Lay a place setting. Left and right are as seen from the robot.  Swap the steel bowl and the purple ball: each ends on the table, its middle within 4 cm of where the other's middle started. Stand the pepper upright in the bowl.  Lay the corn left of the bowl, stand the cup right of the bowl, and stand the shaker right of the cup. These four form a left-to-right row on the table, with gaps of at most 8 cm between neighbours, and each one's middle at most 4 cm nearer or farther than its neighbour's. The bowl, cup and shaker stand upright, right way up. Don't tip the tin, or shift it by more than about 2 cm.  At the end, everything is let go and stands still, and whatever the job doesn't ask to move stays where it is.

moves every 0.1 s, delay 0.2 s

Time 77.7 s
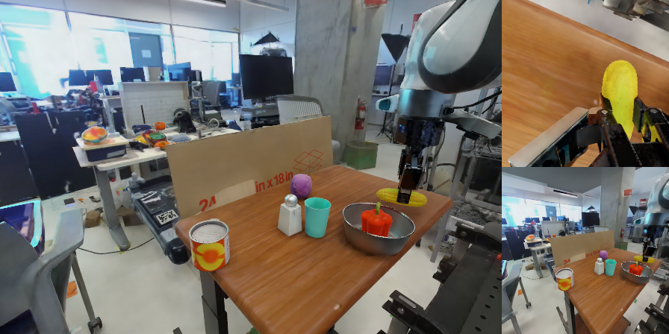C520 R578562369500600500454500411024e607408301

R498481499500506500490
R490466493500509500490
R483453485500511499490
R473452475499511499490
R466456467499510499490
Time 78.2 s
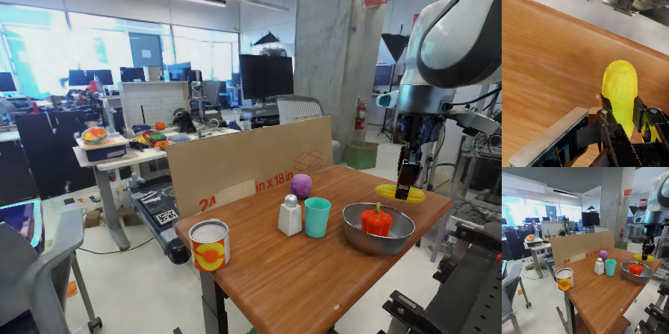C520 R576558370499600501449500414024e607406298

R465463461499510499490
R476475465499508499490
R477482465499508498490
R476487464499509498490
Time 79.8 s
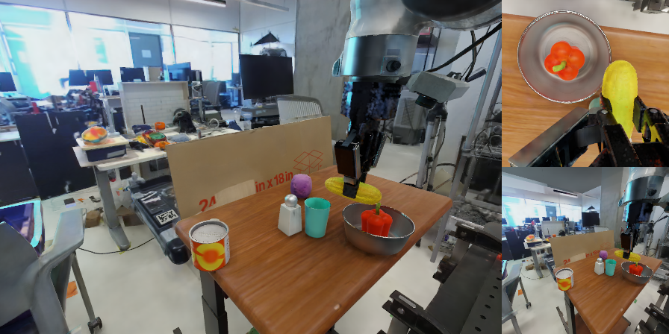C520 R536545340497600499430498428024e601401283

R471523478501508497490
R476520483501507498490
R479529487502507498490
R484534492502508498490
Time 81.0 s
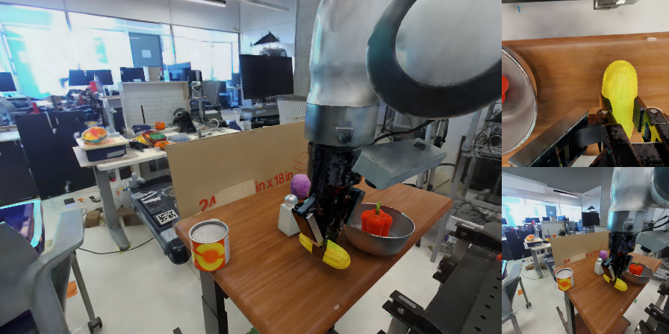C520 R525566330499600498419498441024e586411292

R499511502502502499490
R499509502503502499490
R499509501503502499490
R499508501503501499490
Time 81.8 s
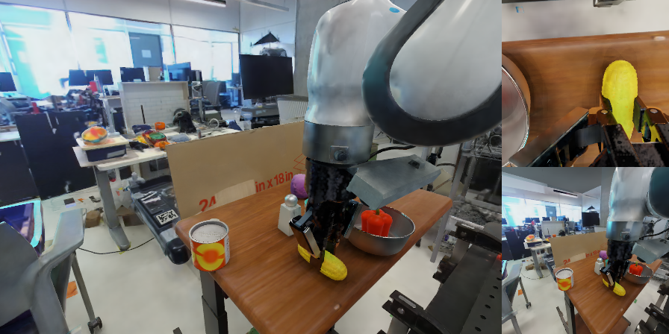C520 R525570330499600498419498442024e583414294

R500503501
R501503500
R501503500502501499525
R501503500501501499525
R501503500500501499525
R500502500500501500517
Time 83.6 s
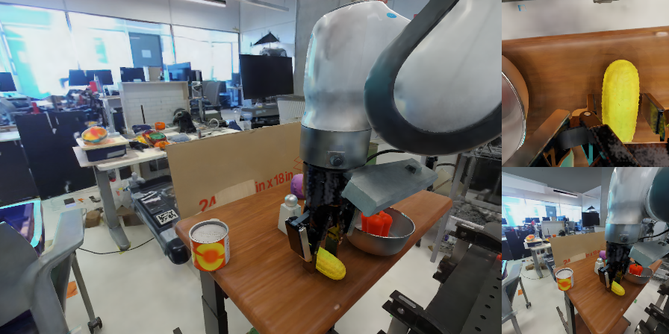C520 R524571331500600500418500443049e582414294

R503500498
R503500498
R502500499
hold
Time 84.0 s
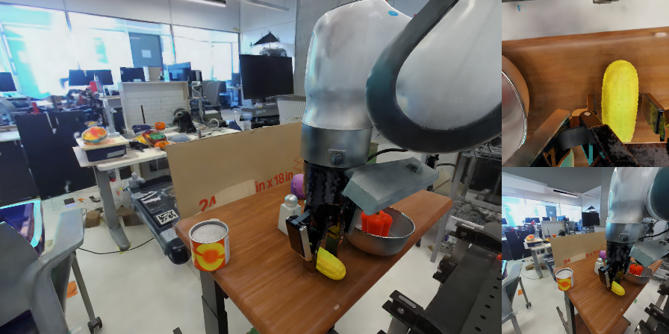C520 R524571330500600500418500443049e582414294

hold
hold
hold
R500496500
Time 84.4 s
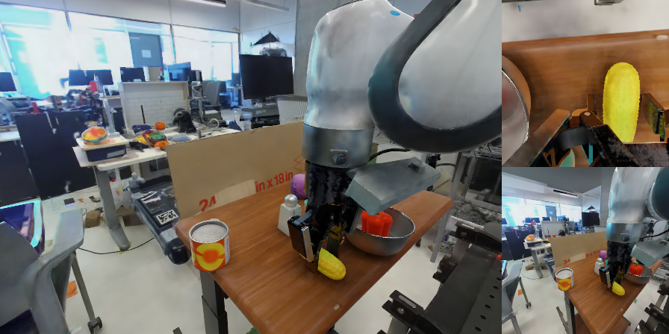C520 R525571330500600500418500443049e583414294

R500491500
R500483500
R501477499
R502470499500493499515
R503465498499486498515
R504462499499480498527
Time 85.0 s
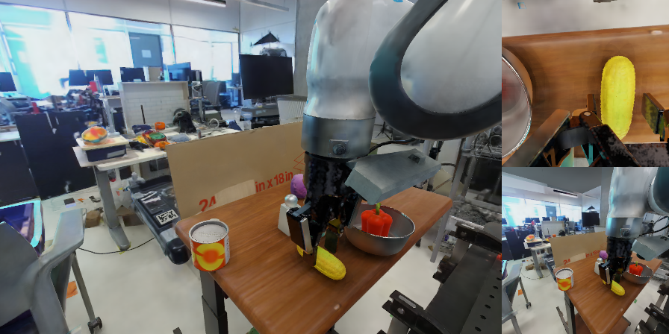C520 R524566331499600501419500441051e586411292

R504461501499477498518
R505462506499476499515
R505464509499476499508
R506469515499476499500
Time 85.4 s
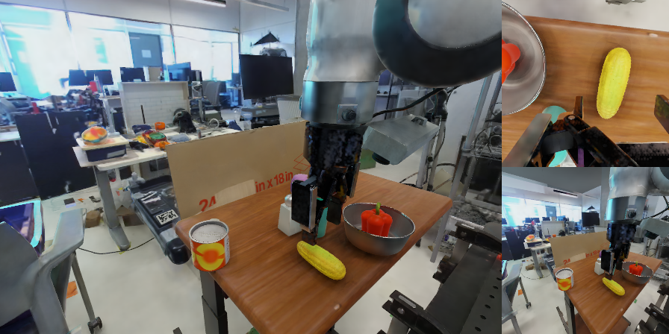C520 R524555332499600501435501424079e592406288

R506473519499476499500
R504481525498476499500
R502487530498476499500
R500494532498477499500
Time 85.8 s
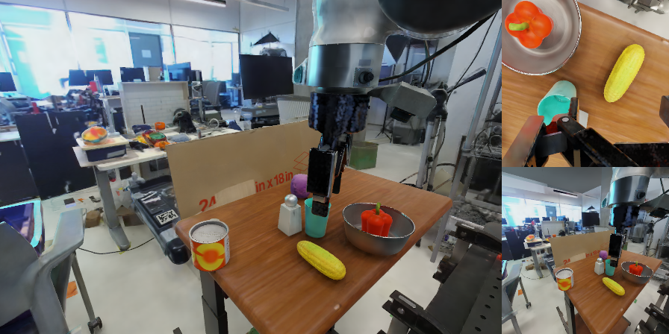C520 R527546338500600502456502410078e597403286

R498499530498479500500
R496503525497482500500
R494507521497484500500
R493509518497486499500
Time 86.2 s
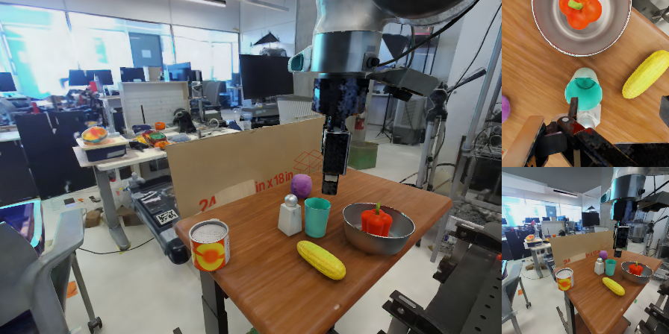C520 R529543346500600503478503402078e599403287

R492509516497488499500
R492508514497489499500
R492507512498492500500
R493509512498489500500
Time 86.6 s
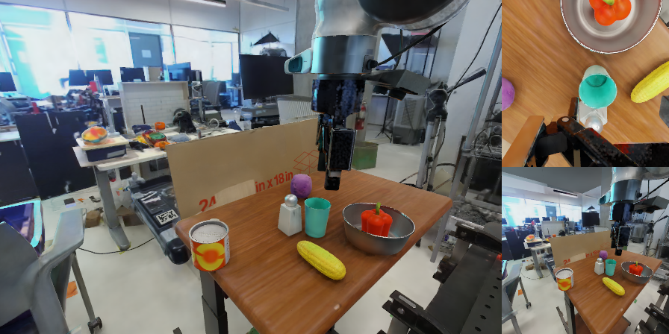C520 R530544350500600502492502400078e599404290

R494510511498487500500
R493511511499485499500
R493510510499489499500
R492509508499494499500
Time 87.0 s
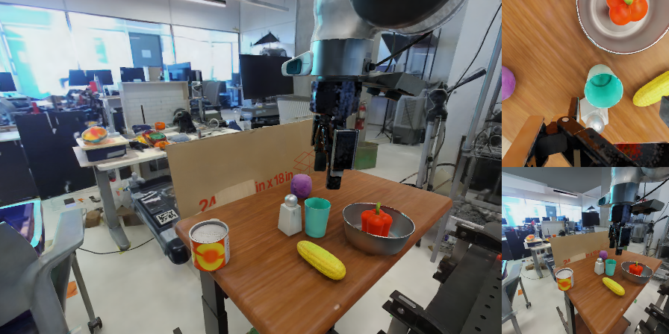C520 R530545352499600501504501400078e599405291

R493507507499497500500
R493506507
R494505507
R493505507
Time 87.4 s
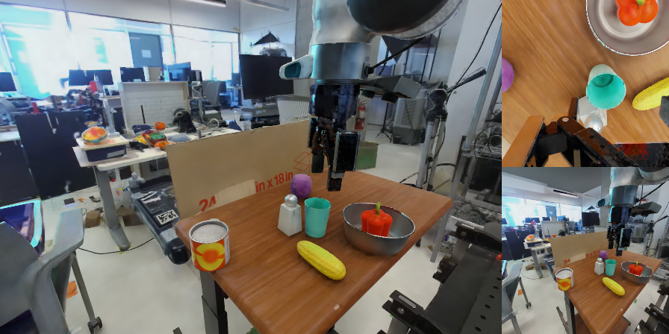C520 R530546353499600501509501400078e598406293

R494505505
R496505504
R498503502
hold
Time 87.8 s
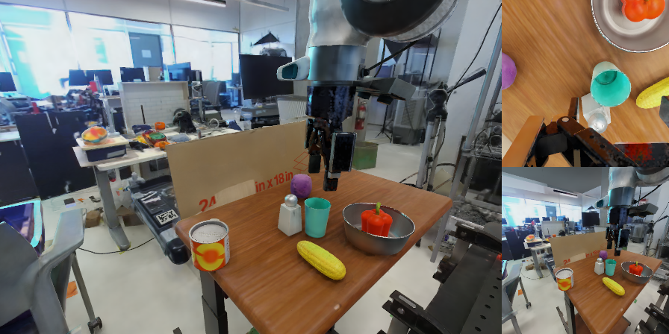C520 R528547354499600500510500400078e598407294

hold
R501498499
R501498499
R502498499
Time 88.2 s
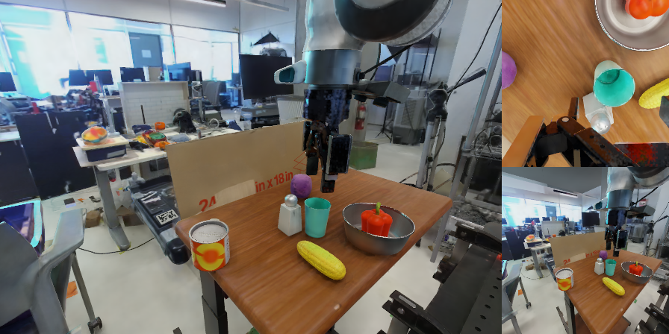C520 R528548355499600500510500400078e597408296

R502498499
R502498499
R502498499
R502498499
R502498499
R502505499
R502511499
R502524499
R502535499
R500541501
R497543502
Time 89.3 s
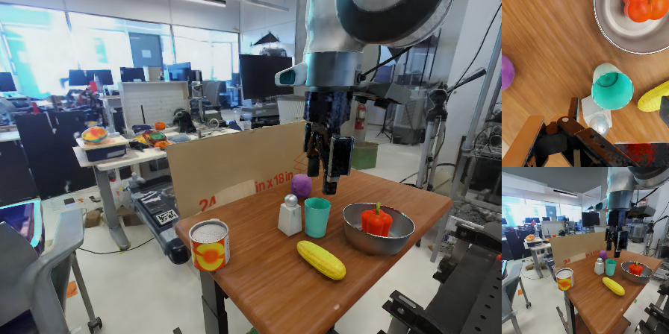C520 R529550354501600499511499401078e596409297

R495538503
R493531503
R492523504
R491517505
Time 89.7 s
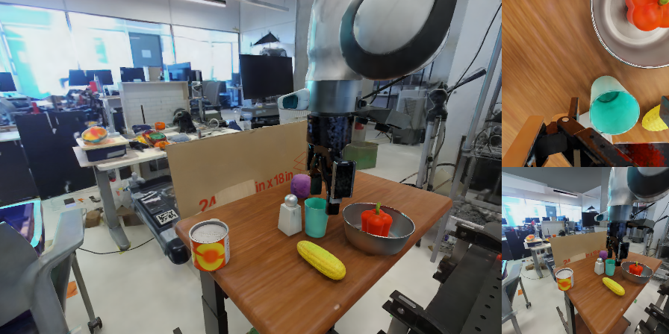C520 R531560353501600498510498401078e594412301

R491512505502501501500
R491509506502501501500
R491508505502501501500
R492508505502502501500
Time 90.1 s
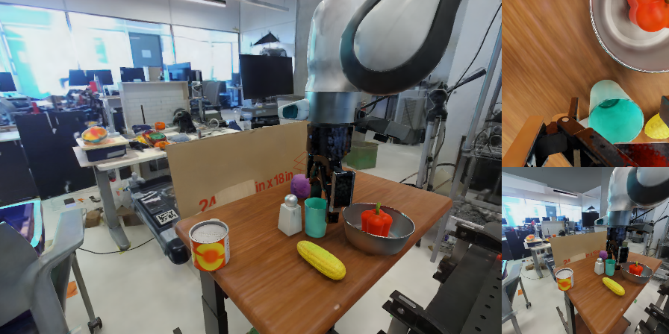C520 R530562353501600498511498401078e593414303

R493508505502502501460
R494508504502501501460
R495506503501501501460
R497504502501500501460
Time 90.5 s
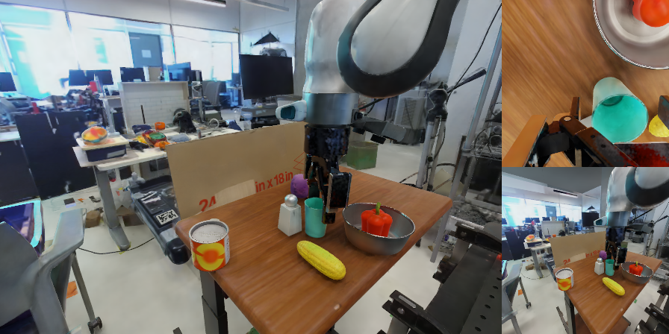C520 R529563354501600499509499400065e592415303

R499501501500500501460
R500499501500500500460
R501499499500500500460
R501499499500500500460
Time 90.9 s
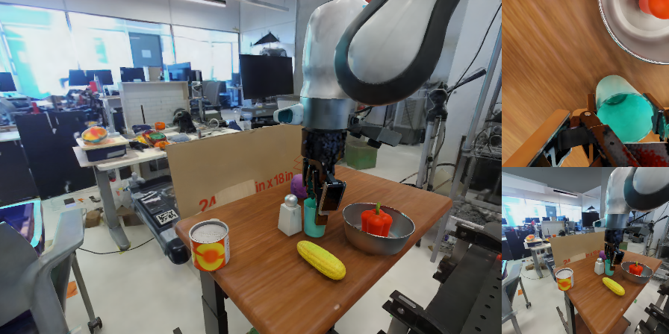C520 R528564354500600500509500400048e591415303

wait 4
R501493499
R501486499
R501475499
R502465499
R503468497
R505476494
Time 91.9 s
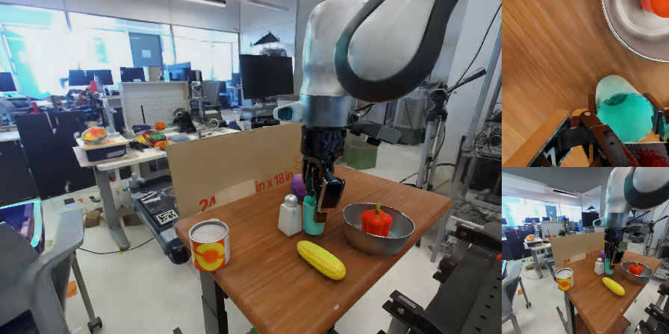C520 R527561356499600502509502400048e592414302

R506485491
R507491490497500499490
R507494490496501499490
R507494490496501499490
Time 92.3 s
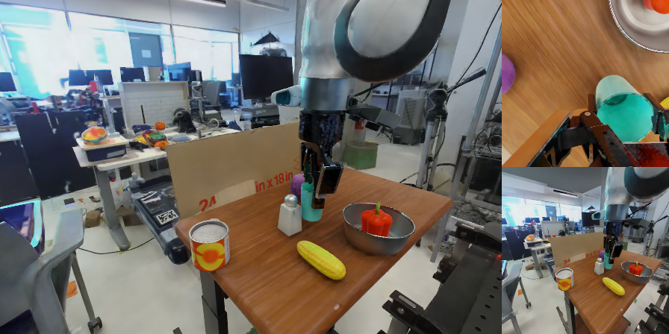C520 R527557357499600503510503401048e593412300

R506493493
R504494495
R502496498
R501498499
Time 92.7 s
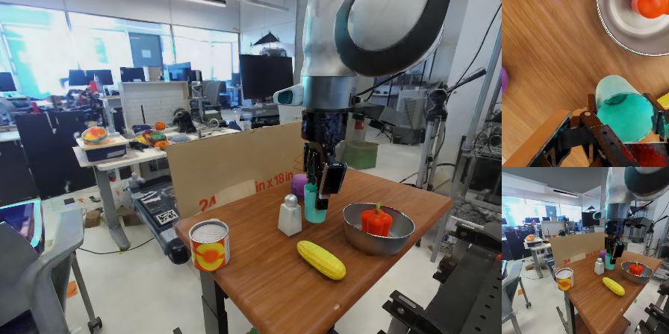C520 R528556355500600500508500400048e594411300

hold
hold
R499502501
R499502501
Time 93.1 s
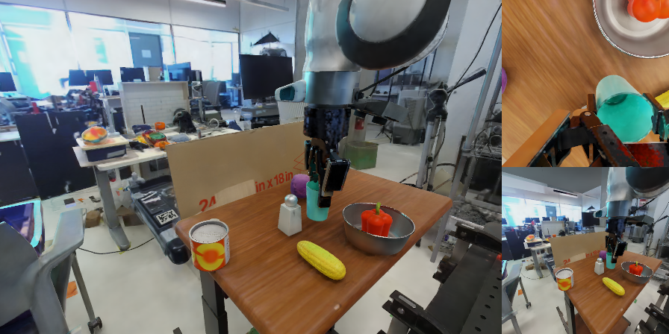C520 R528555354500600500509500400048e595410299

R499502501
R499502501
R499502501
R499502501
R499501501
R500493501500502500490
R501484502500505500490
R510470504501507500490
R519457506501508500490
R532457508501508500490
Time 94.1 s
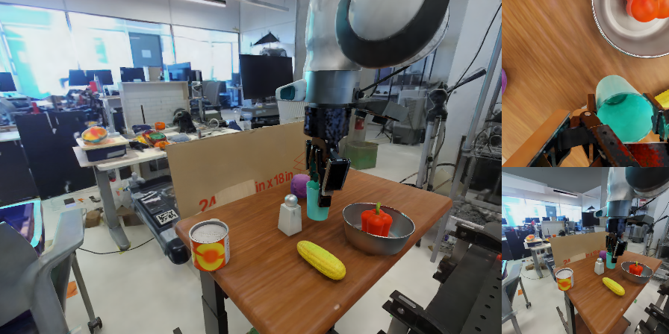C520 R529553354500600499506499400048e596409297

R542462507501508500490
R547470506501507499490
R550480505500506499490
R551486506500505499490
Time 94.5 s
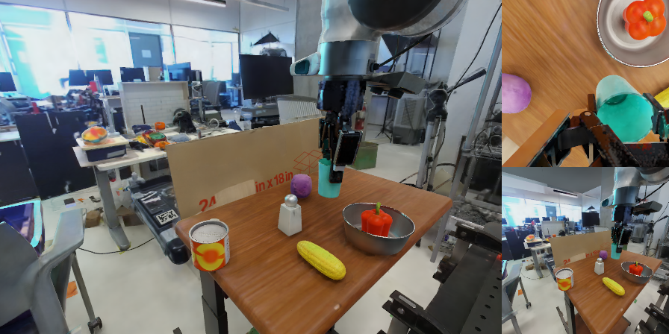C520 R538543359499600500498500400048e601405292

R551490507500505500490
R552495508501506500490
R551498508501506500490
R549500509502506500490
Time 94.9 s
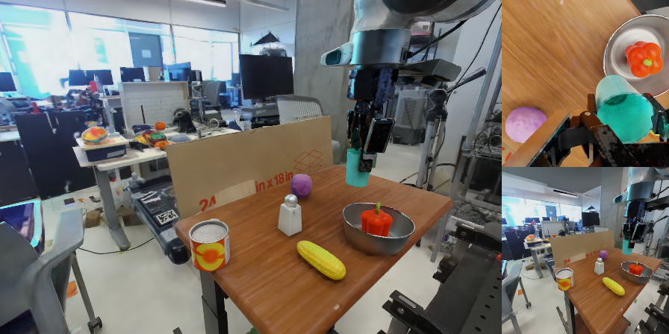C520 R552540362500600499492499400048e607402288

R545507510502505500490
R542514511503505501490
R539519511503505501490
R532529510503506501490
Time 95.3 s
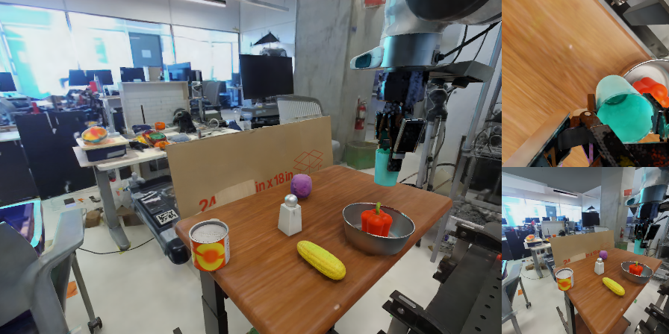C520 R567542364501600498487498401048e610401288

R524535509502506501490
R516535509502505501490
R509534508502505501490
R505530508503505500490
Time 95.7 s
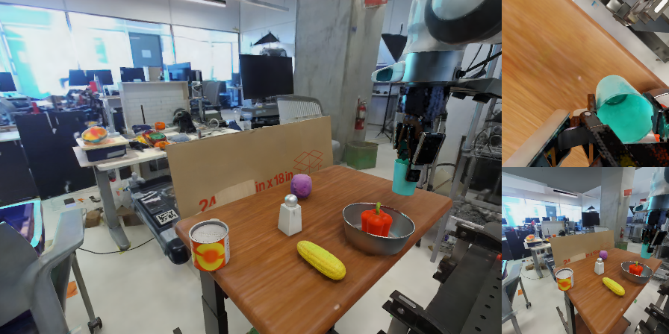C520 R576550365500600498481498402048e611402292

R502525508503505500490
R501520508503505500490
R499517508503504500490
R498514508503503499490
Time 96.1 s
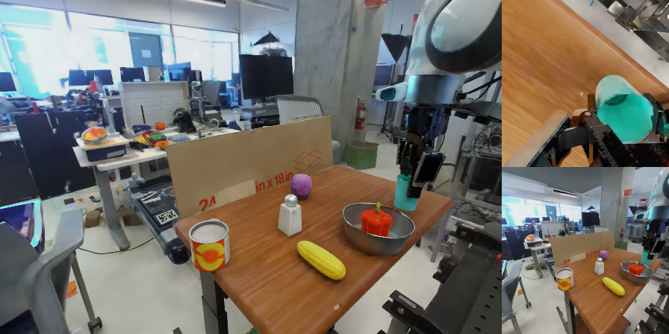C520 R578558365499600497477497403048e610405297

R498513508503503499490
R497513509503502499490
R497510509503502499490
R497510510503501499490
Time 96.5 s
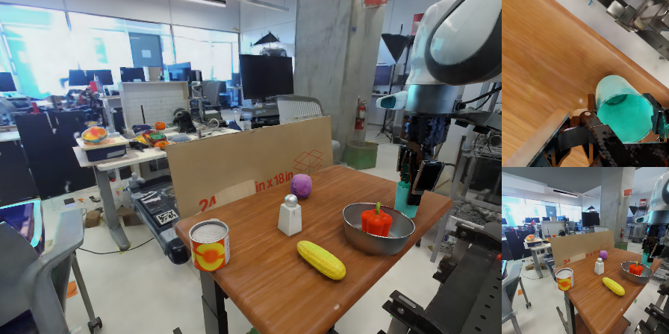C520 R578561365499600497476497403048e610407300

R497509510504501499490
R497508510504501499490
R497506509504501499490
R497505509503501499490
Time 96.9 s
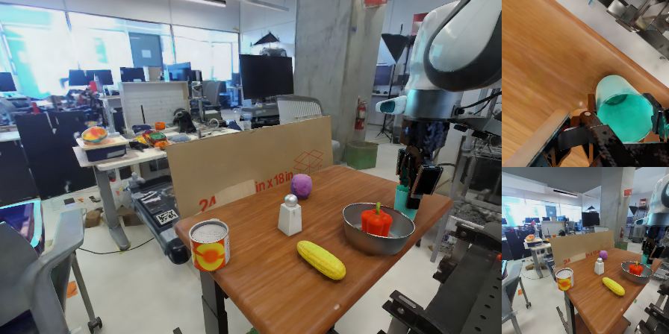C520 R578563365499600497476497403048e609408301

R497503509503501499490
R497503509503501499490
R497503509503501499490
R497503507503502499528
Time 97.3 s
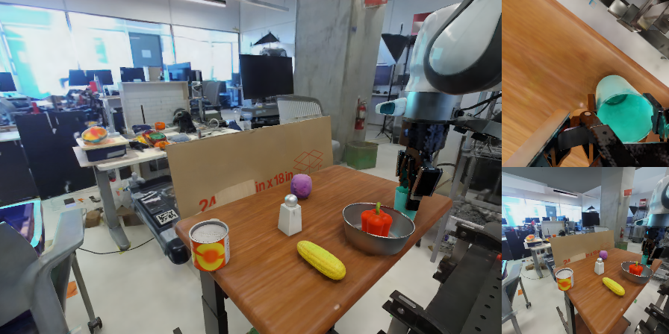C520 R578563366499600498476498403048e609408302

R498503504502502499528
R499502502501501499528
R500500501500500500521
R500499501500500500512
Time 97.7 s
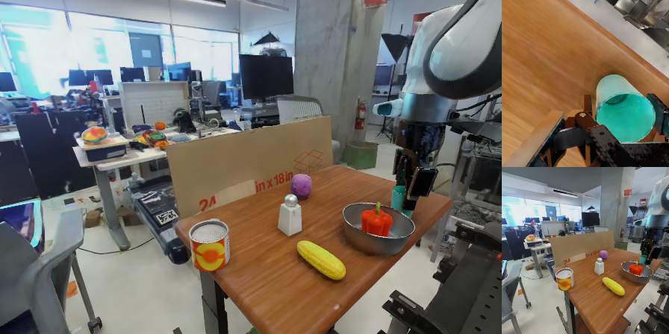C520 R577564367500600500475500403064e608409303

hold
hold
hold
hold
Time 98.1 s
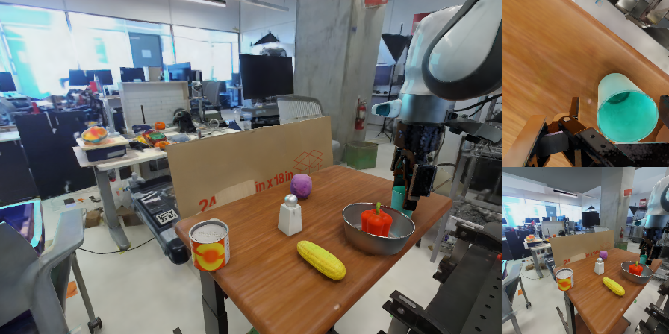C520 R577564368500600501475500403076e608408302

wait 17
R500490498
R500482498
R498465498
R496452498
R484441495500506500492
R472436491500512501492
R461449488500516501486
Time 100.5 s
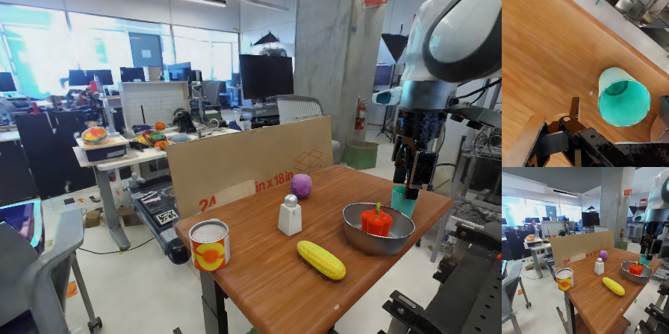C520 R576554369501600500474501403075e610405296

R453464487500517501492
R450478488499516501494
R448490489499516501500
R447497491499516501500
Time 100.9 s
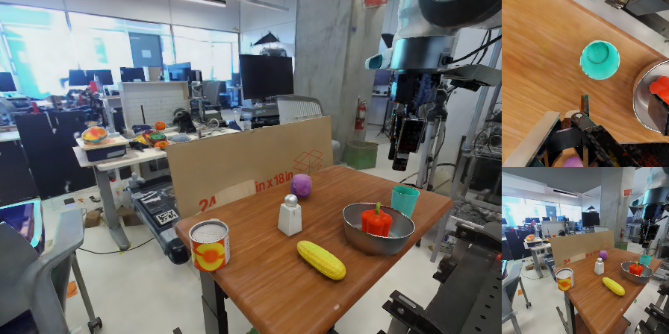C520 R566541365501600502461502408060e610400287

R446500493499517501500
R445503494498516500500
R445505496498516500500
R445507497498516500500
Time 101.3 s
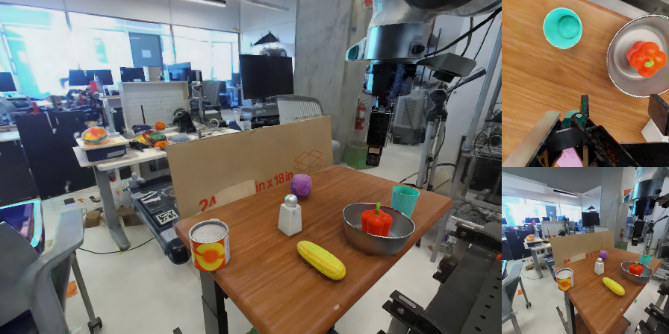C520 R552538361500600502448501415060e607400286

R445508498499516499500
R445509497499516499500
R447510498499515499500
R460509500499511499500
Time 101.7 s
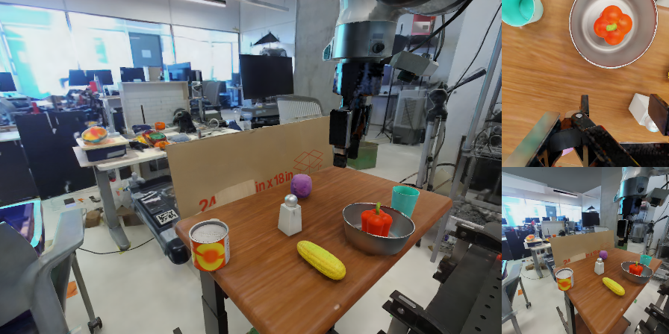C520 R537538359499600501435500424060e602403288

R465510502499510498500
R470510502500510498500
R471510502500510498500
R472510501500509498500
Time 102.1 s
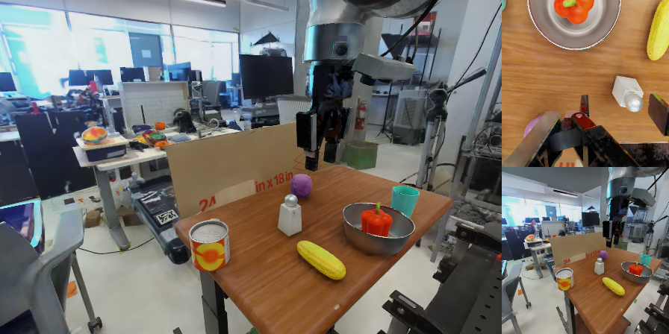C520 R527539357499600500427499431060e597405291

R476510502500508498500
R481511503500508498500
R484512504500508498500
R487512504501509498500
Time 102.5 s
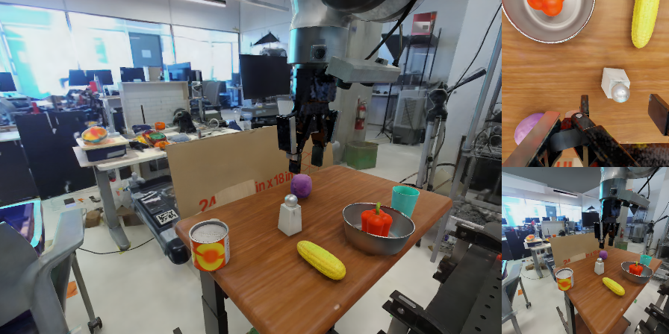C520 R520541356498600500422499437060e594407292

R488512504501509498500
R487512504501508498500
R488511504501507498500
R490510505501505498500
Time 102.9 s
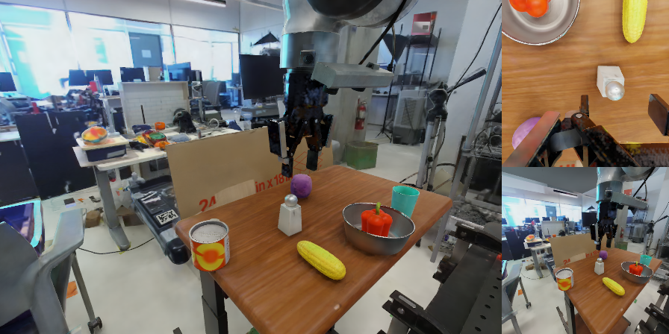C520 R518542356499600499417499444060e592408293

R492508505501503498500
R494507506
R495506505
R495506505
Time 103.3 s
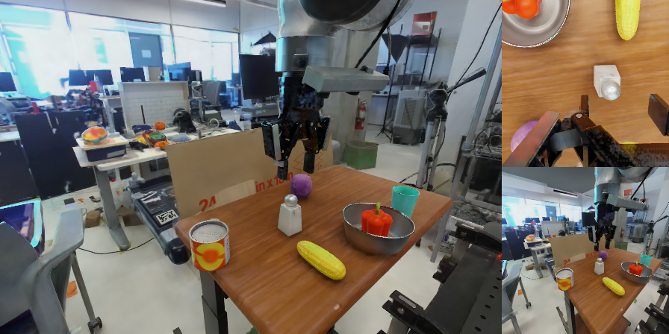C520 R517543356499600499416499446060e591409294

R495506503
R496505502
R498503501
hold
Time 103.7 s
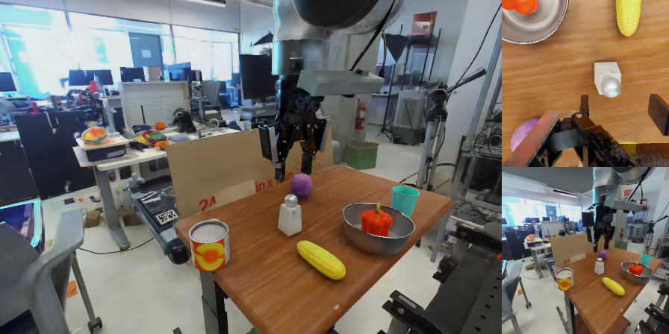C520 R516545356500600500415500447060e590410294

R501499501
R502498500
R502498499
R501498499
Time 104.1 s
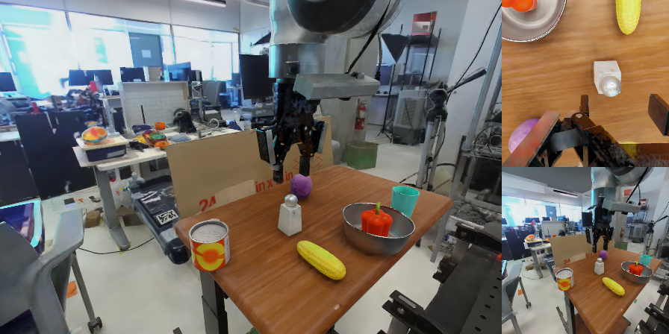C520 R515545357501600500415501447060e589411295

R501498499
R501498499
R501498499
R501498499
R502506499
R502513499
R502526499
R502539499
R500544500
R498545502
R496538502
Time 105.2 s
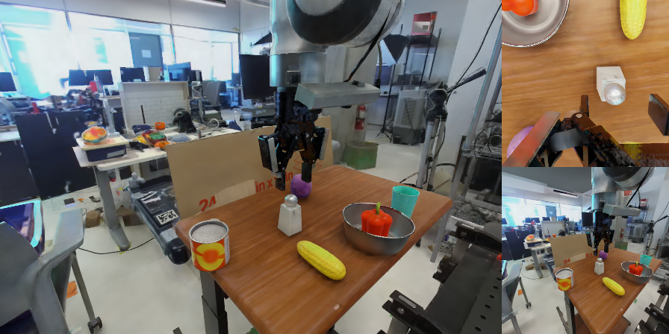C520 R517551356502600499415501447060e587413297

R495531503502500503500
R493522504502501503500
R493516504502501503500
R493510505502501502500
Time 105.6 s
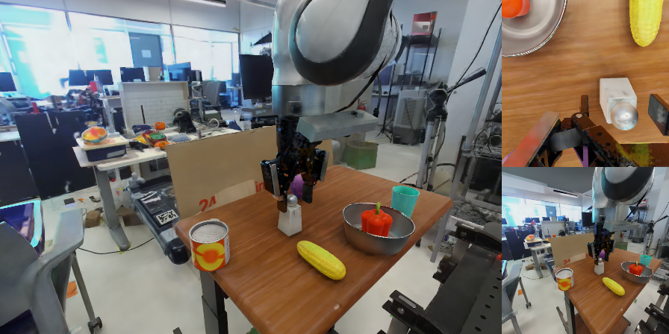C520 R518561356502600498416501447060e584417301

R493507505
R493506505
R494506505
R494506504502500502460
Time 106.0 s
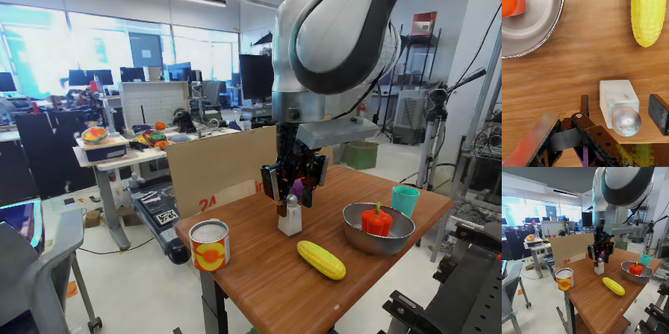C520 R517562356502600498415501447060e584418301

R495506504502500502460
R497505502501500501460
R498503501500500501460
R499500501500500500462
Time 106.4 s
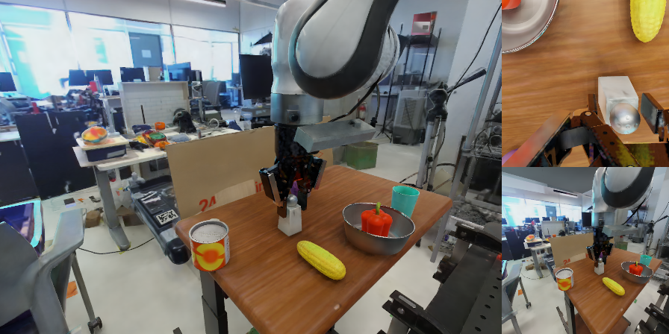C520 R516563357500600500415500447037e583419302

R500499501500500500470
R500499500500500500470
R501499500500500500470
R501499499
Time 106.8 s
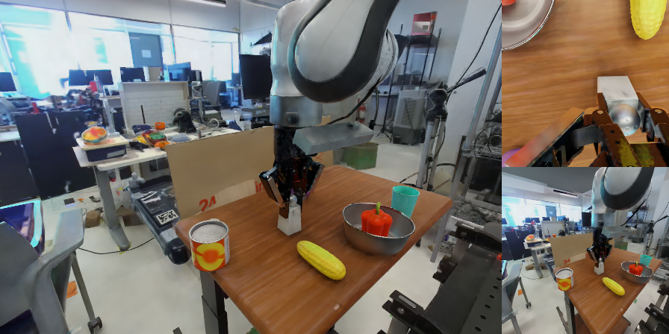C520 R516563357500600500415500447030e583419302

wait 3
R500493499
R500486499
R501475499
R501465498
R503469497
R505477494
R506486491
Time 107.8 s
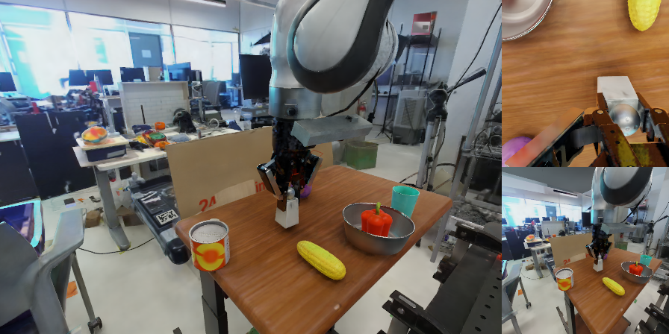C520 R514558359499600502415500447030e584418301

R506493489497500499490
R506496489497500499490
R505496490
R504495493
